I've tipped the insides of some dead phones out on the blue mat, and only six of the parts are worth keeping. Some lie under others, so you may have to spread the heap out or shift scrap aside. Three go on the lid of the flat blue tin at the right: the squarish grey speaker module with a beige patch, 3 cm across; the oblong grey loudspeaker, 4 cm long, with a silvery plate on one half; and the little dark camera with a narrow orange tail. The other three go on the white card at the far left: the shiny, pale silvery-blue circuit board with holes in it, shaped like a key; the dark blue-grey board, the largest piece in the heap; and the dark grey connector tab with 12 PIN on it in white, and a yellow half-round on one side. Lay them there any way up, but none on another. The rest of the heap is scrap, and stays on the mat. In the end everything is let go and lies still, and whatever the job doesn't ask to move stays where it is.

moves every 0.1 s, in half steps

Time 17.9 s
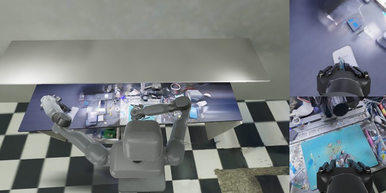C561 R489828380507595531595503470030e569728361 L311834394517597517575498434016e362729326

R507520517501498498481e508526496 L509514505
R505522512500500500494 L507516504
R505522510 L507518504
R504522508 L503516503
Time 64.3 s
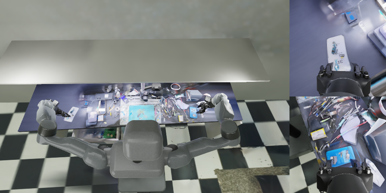C561 R625820387474596507533502594059e622706303 L312826377512598516586498449060e354710307

done
